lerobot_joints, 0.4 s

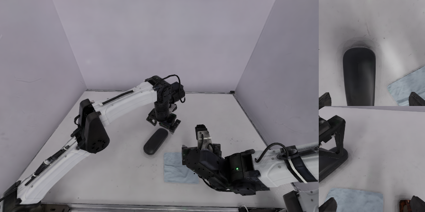R joints 73 87 37 -5 52 48, 217 -140 118, 86 12 -50, 13 -99 0, 90. L joints -52 153 156 -85 -1 -21, 328 -16 98, 10 -9 -99, -52 -86 3, 90. Camera -92 5 594, 76 0 -65, 2 -100 2
{"right_j1.pos": 73.5, "right_j2.pos": 86.7, "right_j3.pos": 36.8, "right_j4.pos": -5.4, "right_j5.pos": 52.3, "right_j6.pos": 48.0, "right_grip.pos": 100, "left_j1.pos": -52.0, "left_j2.pos": 153.4, "left_j3.pos": 156.4, "left_j4.pos": -85.3, "left_j5.pos": -0.6, "left_j6.pos": -21.5, "left_grip.pos": 100}

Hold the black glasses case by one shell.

{"right_j1.pos": 74.0, "right_j2.pos": 86.7, "right_j3.pos": 38.0, "right_j4.pos": -7.5, "right_j5.pos": 55.3, "right_j6.pos": 49.7, "right_grip.pos": 100, "left_j1.pos": -52.2, "left_j2.pos": 154.8, "left_j3.pos": 160.2, "left_j4.pos": -95.2, "left_j5.pos": 0.7, "left_j6.pos": -20.8, "left_grip.pos": 100}
